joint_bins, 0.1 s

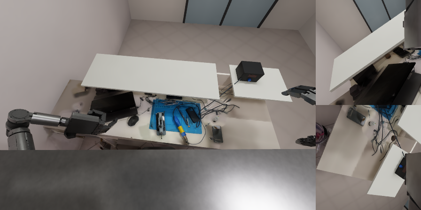R joints 0 28 40 92 -70 -137 -5, 210 -591 580, 11 -17 -98, -85 49 -19, 162, tips -100 4 163, -213 -171 119, -192 -197 119, -51 -80 42, -35 -101 41. L joints -81 -74 -125 88 -63 -111 6, 350 400 384, 91 26 -32, 25 -97 -5, 168, tips -105 4 160, -204 187 112, -182 211 113, -47 84 39, -29 104 39. Torso joints 311. Base. Camera 37 0 1074, 47 0 -88, 0 -100 -1

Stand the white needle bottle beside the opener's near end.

128 128 128 128 128 128 128 255 128 128 128 128 128 128 128 128 128 128 128 128 128 128 128 128 128 128 128 128 128 128 255 128 128 128 128 128 128 128 128 128 128 128 128 128 128 128 128 131 130 128
